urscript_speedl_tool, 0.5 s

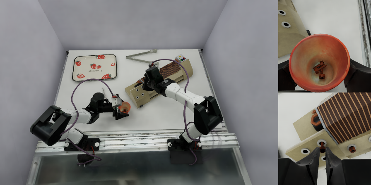R 55 825 525, -31 71 63, 94 32 10, 11. L -53 871 383, 96 23 15, 16 -1 -99, 66. Camera 958, 2 86 50, 100 -3 0

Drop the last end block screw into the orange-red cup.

speedl(in_tool([-0.007, 0.010, -0.047, -0.04, -0.06, -0.01]), a=5) # right
rq_move(255) # right
speedl(in_tool([0.000, 0.000, 0.000, 0.00, 0.00, 0.00]), a=5) # left
rq_move(138) # left
